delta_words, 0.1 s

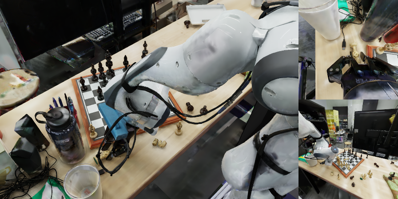R -145 779 459, -56 77 -31, -48 0 88, 38. Camera 798, 0 74 67, 100 0 0

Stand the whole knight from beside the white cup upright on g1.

R tipaway 0 close 5
